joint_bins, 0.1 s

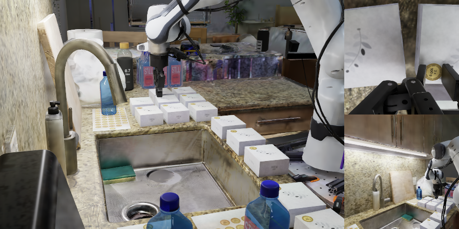R joints -48 32 -15 -100 10 130 -54, 330 -578 59, 0 0 -100, 21 98 0, 18. Camera 875 772 459, -39 -87 -32, -91 41 0

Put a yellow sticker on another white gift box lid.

128 128 128 128 128 128 128 34
